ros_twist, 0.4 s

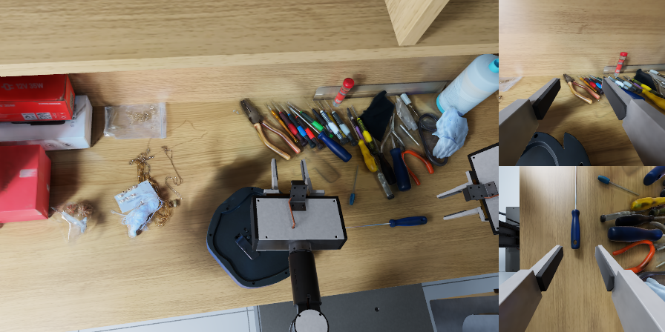R 250 -93 87, 0 41 -91, 100 -1 0, 36. L 349 226 118, 96 -9 -26, -10 -100 0, 49. Camera 103 406 804, 34 -14 -93, -12 -99 11

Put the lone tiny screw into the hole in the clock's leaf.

finished: true
